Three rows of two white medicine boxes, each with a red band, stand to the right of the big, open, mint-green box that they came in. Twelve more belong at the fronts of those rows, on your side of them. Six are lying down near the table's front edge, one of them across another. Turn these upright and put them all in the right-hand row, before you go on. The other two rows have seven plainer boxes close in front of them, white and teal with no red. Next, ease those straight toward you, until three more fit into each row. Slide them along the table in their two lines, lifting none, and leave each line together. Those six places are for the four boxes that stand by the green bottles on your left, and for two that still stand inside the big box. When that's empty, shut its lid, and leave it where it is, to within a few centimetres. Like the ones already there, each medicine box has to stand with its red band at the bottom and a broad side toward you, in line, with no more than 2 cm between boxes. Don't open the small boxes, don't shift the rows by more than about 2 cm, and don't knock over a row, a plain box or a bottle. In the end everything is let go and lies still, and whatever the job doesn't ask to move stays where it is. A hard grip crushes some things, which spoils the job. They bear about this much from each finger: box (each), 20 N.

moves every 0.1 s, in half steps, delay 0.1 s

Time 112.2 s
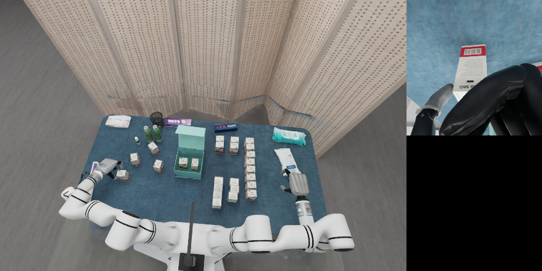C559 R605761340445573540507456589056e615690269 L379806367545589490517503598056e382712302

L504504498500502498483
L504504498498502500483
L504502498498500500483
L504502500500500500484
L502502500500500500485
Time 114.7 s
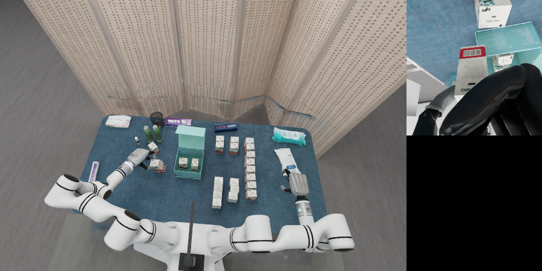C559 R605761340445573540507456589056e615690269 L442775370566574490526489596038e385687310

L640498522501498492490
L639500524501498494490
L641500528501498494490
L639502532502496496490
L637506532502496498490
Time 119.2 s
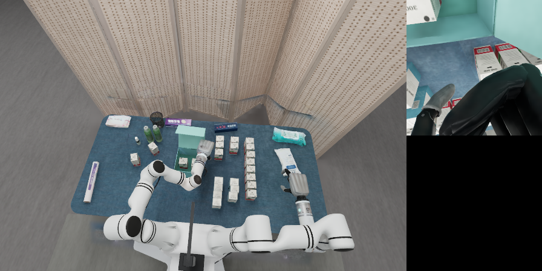C559 R605761340445573540507456589056e615690269 L510791392531595507515488598054e450714337

L372488483490478527507
L365496490490480527508
L363500492490482525507
L363502496492484523507
L361502498492484521506
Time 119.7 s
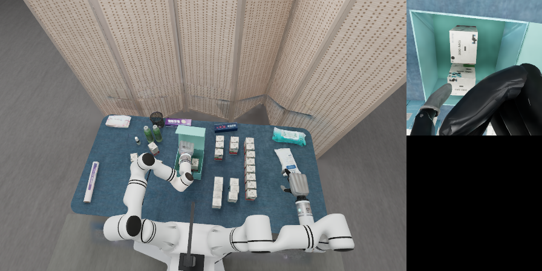C559 R605761340445573540507456589056e615690269 L480790389510599502502497600061e441705340

L362504502492486521507
L362504504494488521506
L364508504492488519505
L364510504492488519500
L366510508492488519500
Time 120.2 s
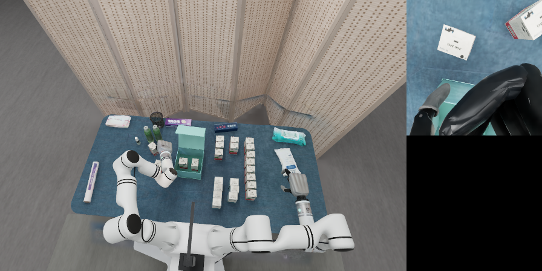C559 R605761340445573540507456589056e615690269 L445792390491600496490503599065e427700340

L366510510492488521500
L365512512492488521500
L364516510490488523500e461504487
L382516508488488525500
L402516507490488523500
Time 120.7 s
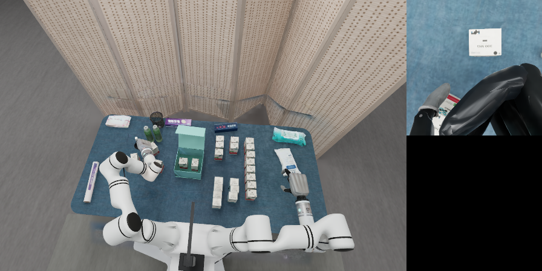C559 R605761340445573540507456589056e615690269 L407795393470594484478509597065e417699337

L442514503492492519500
L470512497491494515500
L494508499495496507500
hold
hold
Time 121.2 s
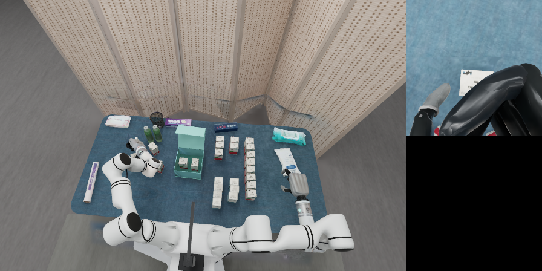C559 R605761340445573540507456589056e615690269 L398797393461589478472511595065e418702338

hold
hold
hold
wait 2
L500516502
L500534504
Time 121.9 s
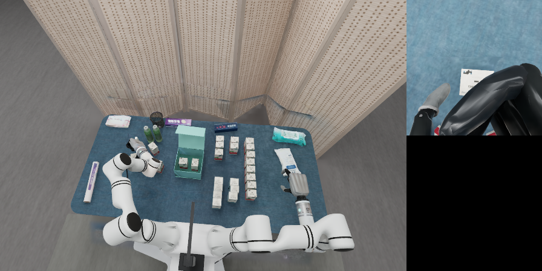C559 R605761340445573540507456589056e615690269 L399797393461589478472511595065e419703338

L500542500500502500500
L498540498
L498530500
L500522500
L498512500500500500491
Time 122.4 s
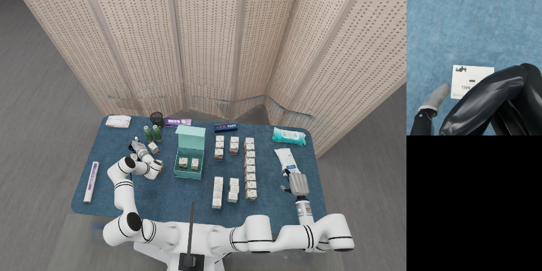C559 R605761340445573540507456589056e615690269 L399806394461589478473511596065e421711337

L498508498500500500491
L498502500500500500483
L498500500500500500483
L498500500500500500483
L498500500502500500484
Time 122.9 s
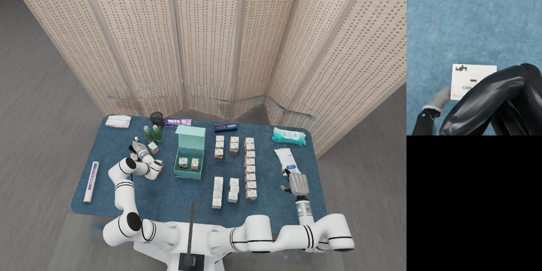C559 R605761340445573540507456589056e615690269 L399807393461589478473512596046e421712337

L498500500500500500488
L498498500500500500491
L500500500500500500491
hold
hold
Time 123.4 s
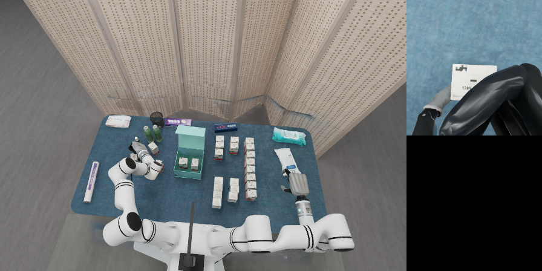C559 R605761340445573540507456589056e615690269 L399807393461589478473512596044e420711337

L498482500
L498464500
L502446502499518492490
L508442501499536484490
L515438493496548480490
L529436487496554478490
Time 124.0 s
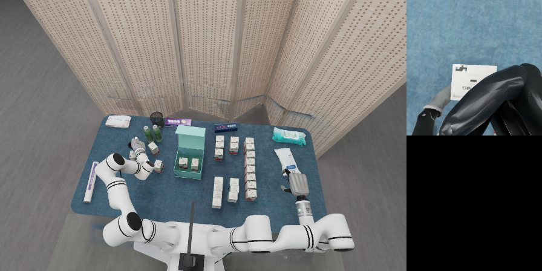C559 R605761340445573540507456589056e615690269 L402796393466593485496515599044e409696333

L553436481498558478490
L568438478502558480490
L594440476504558480490
L606440475504556482490
L618446475507552483490
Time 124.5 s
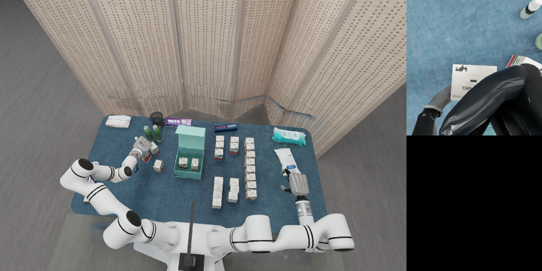C559 R605761340445573540507456589056e615690269 L419782388480598499542510590044e393681320

L620452477509548487490
L627460479509544489490
L629464483509540489490
L635472484509538489490
L639476484511538491490
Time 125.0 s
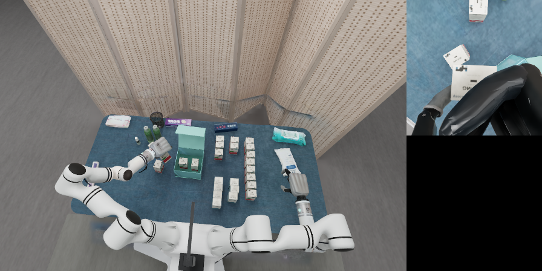C559 R605761340445573540507456589056e615690269 L454770383494599512576496564044e392681318

L639484488512536495490e547518554
L640490490512532495490e560520561
L640500496514532499490
L638510498512530499490
L639522502512530501490
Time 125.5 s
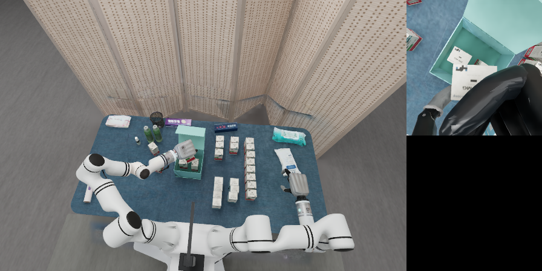C559 R605761340445573540506456589056e615690269 L489769381502597524592488539044e405688330

L635534504514530505490
L627552507515530509490
L623564509515530513490
L604582513514528519490
L592590514514526521490
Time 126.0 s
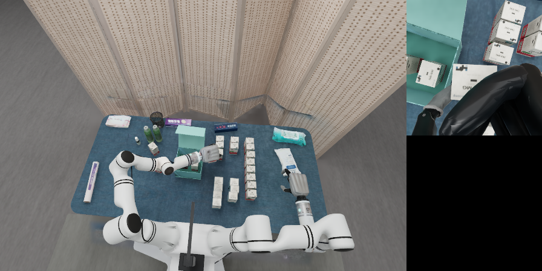C559 R605761340445573540506456589056e615690269 L520782385501594535599494513044e428703339

L559590513514522523490
L541584508514520525490
L521566506510514519490
L512546501509512515490
L504522500505506508490
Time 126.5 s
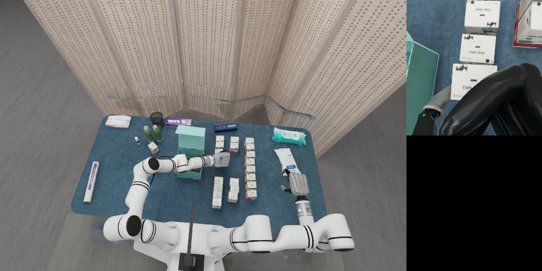C559 R605761340445573540506456589056e615690269 L529800387491590543600509501044e446713338

L504508498
hold
L504500498
L504500496
L504500498
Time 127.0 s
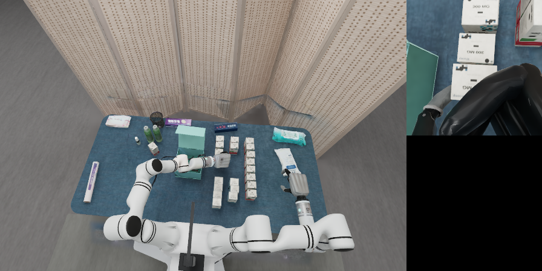C559 R605761340445573540506456589056e615690269 L529802387490589544599512499044e449713338

hold
hold
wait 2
L498510500
L498522502498500498490
L498526500
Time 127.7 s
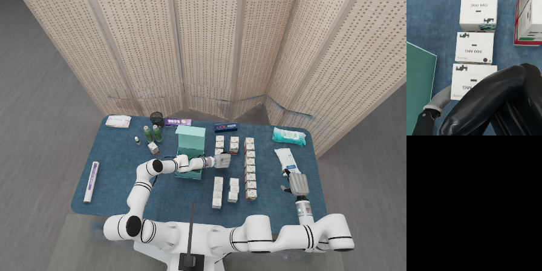C559 R605761340445573540506456589056e615690269 L530804387490590543599511499044e450714337

L498520502
L500512500500500500529
L500506500500500500529
L500502500500500500516
L500500500500500500505
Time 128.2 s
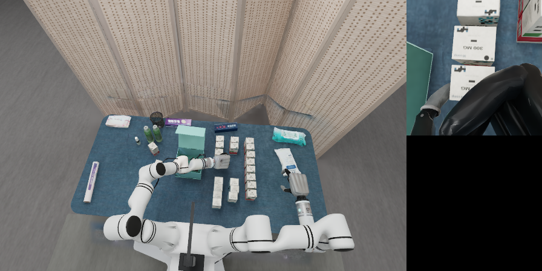C559 R605761340445573540506456589056e615690269 L529807387491590543599510499059e452717336

hold
hold
L500492500
L500484500
L498462504
L498442504
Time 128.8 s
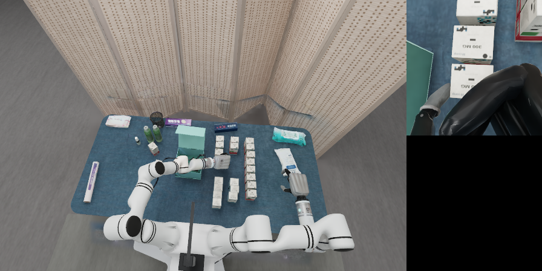C559 R605761340445573540506456589056e615690269 L529804386491590543599511498059e449716337

L496456502491486493500
L494482499483472485500
L489500493479468486500
L491500487477470486500
L490496483477468486505
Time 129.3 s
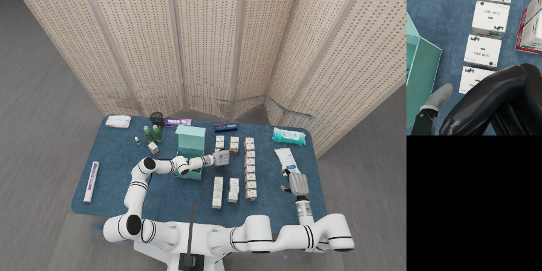C559 R605761340445573540506456589056e615690269 L528798386492594533599503516059e443713339

L485490485479466486505
L473482488477458486506
L465480487475454490506
L453476488475450492507
L447472491475446494506
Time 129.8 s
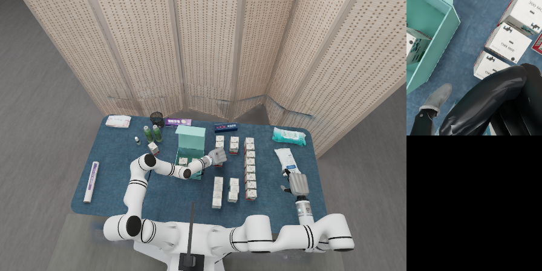C559 R605761340445573540506456589056e615690269 L522794382494599512589500546062e444705340

L438470500478444496505
L434468504482444500500
L430470506486442503500
L432472506488442505500
L436478508493442507500
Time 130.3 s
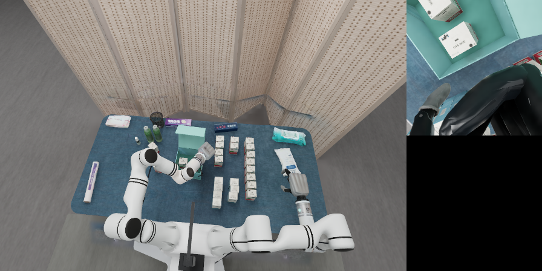C559 R605761340445573540506456589056e615690269 L506788382494600492555510583065e449693340

L440480507497442508500
L458488504501448508500
L474494498505456508500
L490498497505470508500
L496500496503480506500
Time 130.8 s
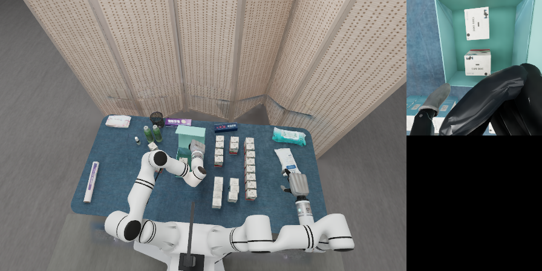C559 R605761340445573540506456589056e615690269 L494784384492599489511512599065e459692338

L500502498500490502500
hold
hold
hold
hold
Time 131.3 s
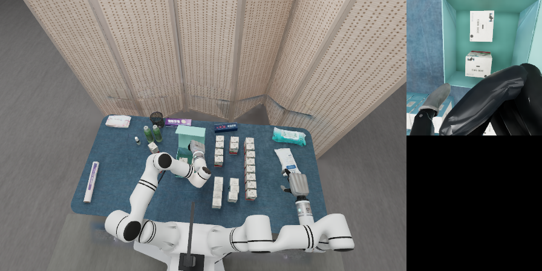C559 R605761340445573540506456589056e615690269 L494784383491599489506511599065e463695336

L500538498
L500576500
L498592496
L498582498
L500564500
L500552498
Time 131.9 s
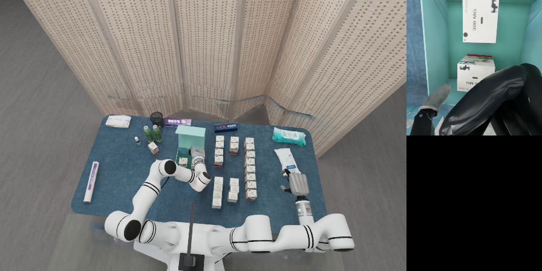C559 R605761340445573540506456589056e615690269 L494803383491599489506512599065e465707334

L500528500502500500491
L498514500500500500491
L500504502500500500483
L498502502500500500483
L500502500500500500483
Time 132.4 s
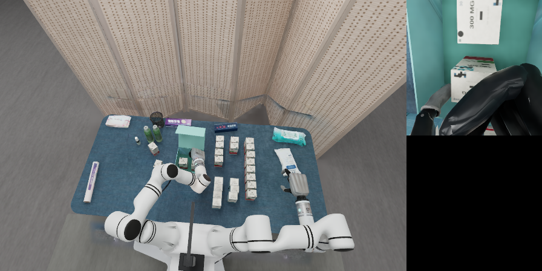C559 R605761340445573540506456589056e615690269 L494807383491599489506511599047e466711332

L500500500500500500484
L500500500500500500488
L500500500500500500491
L500482500500500500491
L500464500
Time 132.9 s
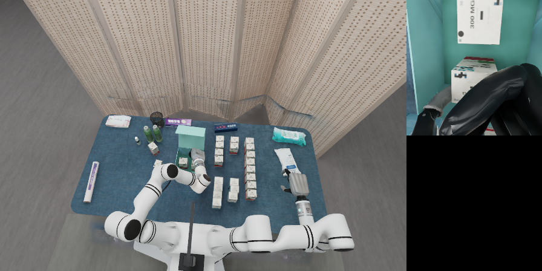C559 R605761340445573540506456589056e615690269 L494806383491599489506512599044e466710333

L500430504
L499408506
L502398496
L501398484
L506426475499516488490
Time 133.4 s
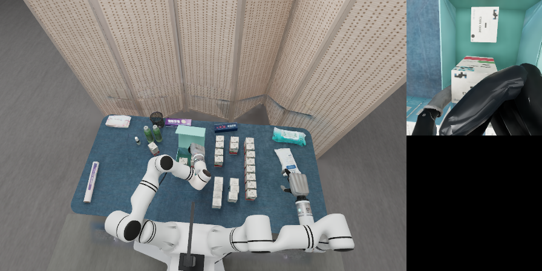C559 R605761340445573540506456589056e615690269 L494787382491599489506512599044e461697337

L508452477500532476490
L508474477500542472490
L510480481501546470490
L516486480504550472490
L518492480506550473490
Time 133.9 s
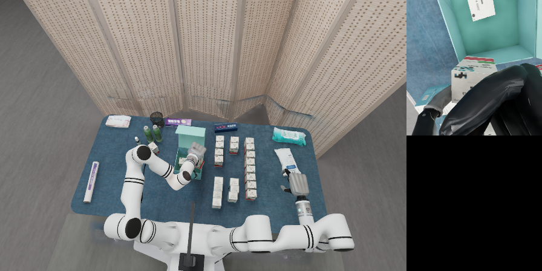C559 R605761340445573540506456589056e615690269 L498778376510599489540506592044e441687340

L528496477508550475490
L530500479510548479490
L539506483515548483490
L541510488517548484490
L549516490517546490490
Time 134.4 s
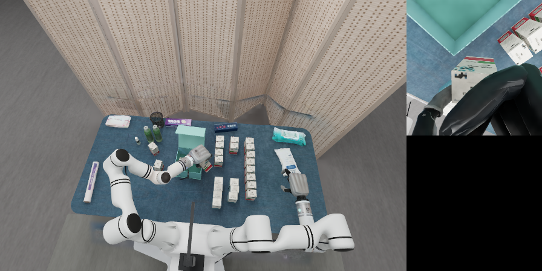C559 R605761340445573540506456589056e615690269 L507777371525596490575487565044e419696338

L550520496520544496490
L552522499518540502490
L545526506519536508490
L545530510520536516490
L544536516524538524490
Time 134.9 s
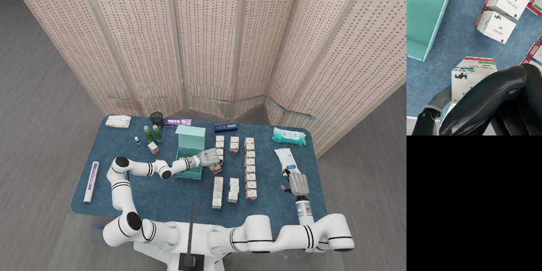C559 R605761340445573540506456589056e615690269 L521784371521598495594481530044e422708337

L540546521523540532490
L536556521524540540490
L524558516519532538490
L515554509513524533490
L505550506508514519490
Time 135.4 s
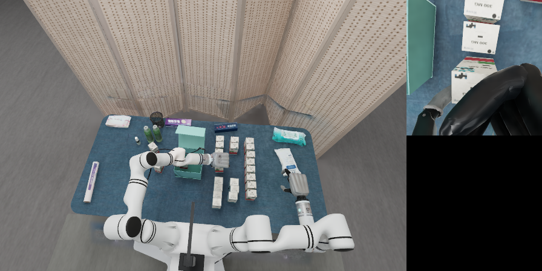C559 R605761340445573540506456589056e615690269 L528797374491599506600509502044e447702340

L504540504505506506490
L502524498
L500508498
hold
hold
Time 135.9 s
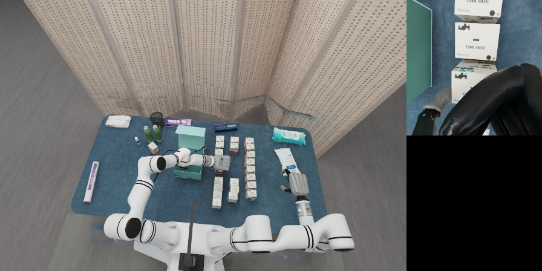C559 R605761340445573540506456589056e615690269 L529802375489599508599511500044e454706338

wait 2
L500510504498500500490
L501520508496500502490
L501522506
L502518502
L500512500498502500529
L500508498498500500529
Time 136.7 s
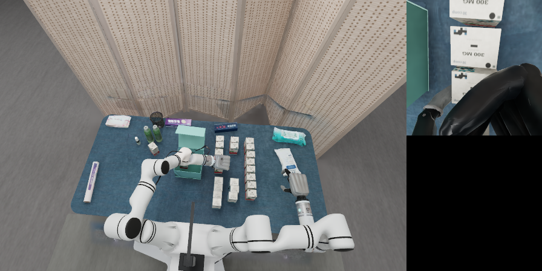C559 R605761340445573540506456589056e615690269 L529806376488599506599512500045e457709337

L500504500500500500514
L500502498500500500506
hold
hold
hold
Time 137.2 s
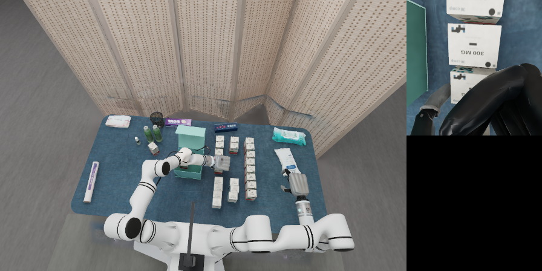C559 R605761340445573540506456589056e615690269 L529807376488599506599512499059e457710337

hold
L498492502
L500484500
L500460502
L502442500
L467442515
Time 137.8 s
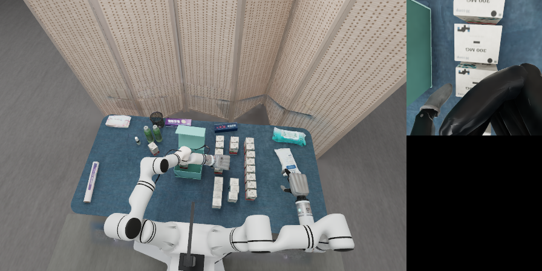C559 R605761340445573540506456589056e615690269 L528800376488599506599512499059e453704338

L434454524
L399472539504490502500
L387480540510482503500
L381486539508476501500
L383486540508476501500
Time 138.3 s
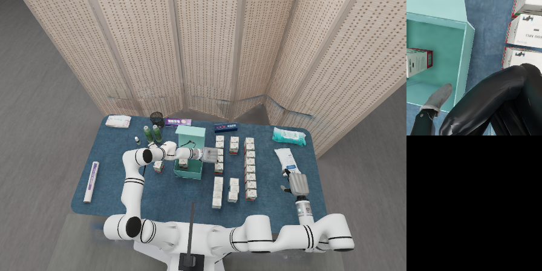C559 R605761340445573540506456589056e615690269 L508793383486599510599513507059e439694341

L381490543510476501500
L383490540510476501500
L383490540510476501500
L385490542510478503500
L383492542512478503500
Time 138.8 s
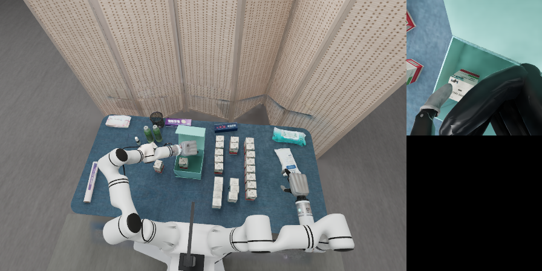C559 R605761340445573540506456589056e615690269 L474790396481597518595513530059e415692336

L381490543514478503500e429512466
L383492539516476503500
L383494539518476504500
L382502531518472500500
L380506531524472502500
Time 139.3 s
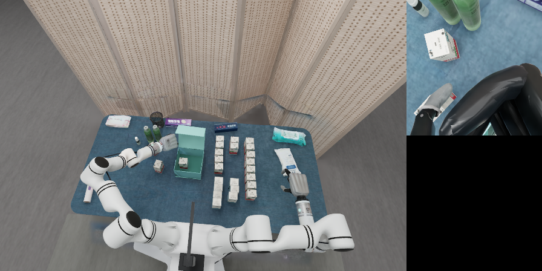C559 R605761340445573540506456589056e615690269 L447788405473592528587511548059e400696328

L401524521524474500500
L425538513522476500500e481570468
L460540504516482499500e498564480
L486536499512488497500
L500520500508494497500
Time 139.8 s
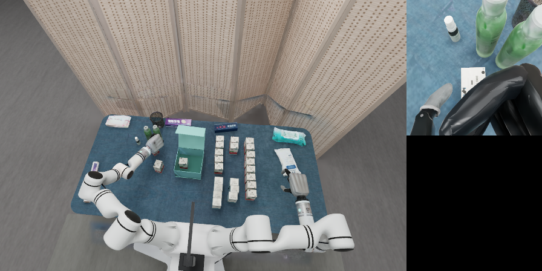C559 R605761340445573540506456589056e615690269 L426796410464584540576502565059e393711319

L502506500
L502496502
hold
hold
hold
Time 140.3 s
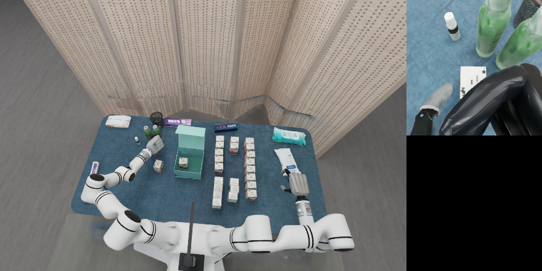C559 R605761340445573540506456589056e615690269 L426796409464584541575500566059e393715318

hold
L502518500
L500536500
L502544498
L504540500
L504530500
L504524500
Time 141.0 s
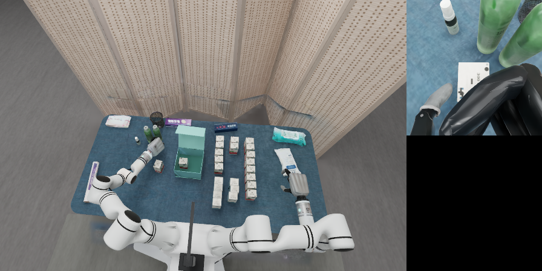C559 R605761340445573540506456589056e615690269 L426805409464584541575500567060e397721319

L504512502500502500491
L504506500500502500491
L502502500500502502483
L502502500500502500483
L502502500500500500483
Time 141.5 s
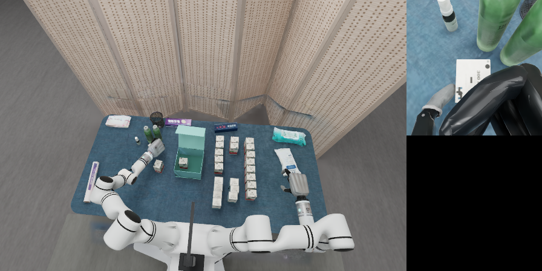C559 R605761340445573540506456589056e615690269 L426807410464584541575500566045e398723319

L502500500500500502483
L504500500498500500485
L500500500498500500491
L498500500500500500491
L498500500500500500491
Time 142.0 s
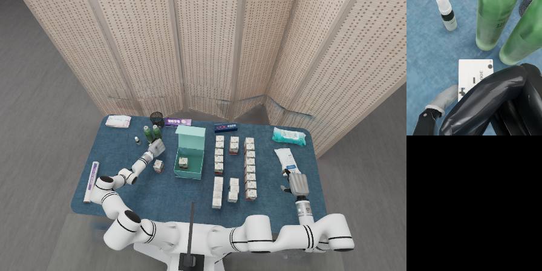C559 R605761340445573540506456589056e615690269 L427807410464584541575500566037e398722319

hold
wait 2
L500482500
L500464500
L500430496496510496490
L499410490492520495490
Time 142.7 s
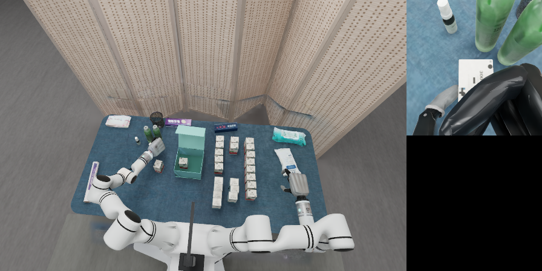C559 R605761340445573540506456589056e615690269 L427802409466585540576500565037e396717319

L505396469494534497490
L519396444492542495490
L531422417494546497490
L540442404498546496490
L550474389498542496490
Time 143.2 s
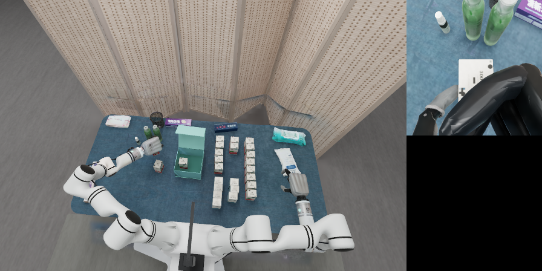C559 R605761340445573540506456589056e615690269 L434779392487590541594499534037e390692319

L552484389502540496490
L554502387501538494490
L554510389504538496490
L555524391506540497490
L559532390508542497490
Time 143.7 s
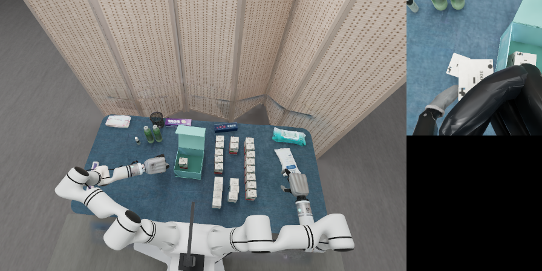C559 R605761340445573540506456589056e615690269 L447779364504588547600496498037e388691316

L551552395510544501490
L547568401512548503490
L530580431510532503490
L518580456506516501490
L508562479
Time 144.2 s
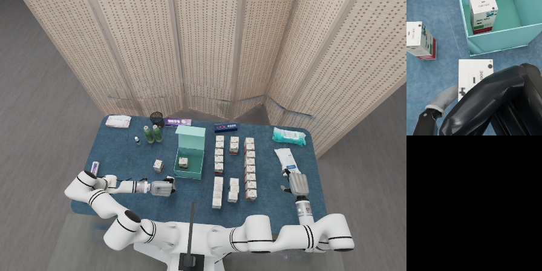C559 R605761340445573540506456589056e615690269 L456794345517584552595500468037e389702317

L505544490
L504520498
L504508498
hold
hold
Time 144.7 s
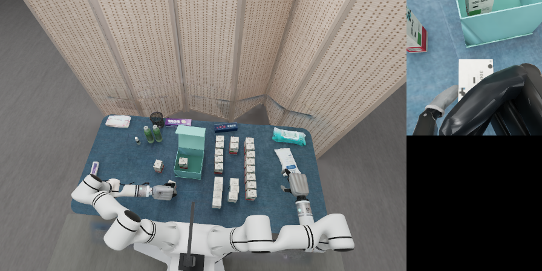C559 R605761340445573540506456589056e615690269 L457802343517584552594501467037e391712317

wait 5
L500510500498500496490
L502520500495498492490
L502522498497498492490
L502518498
L500512498500500498526
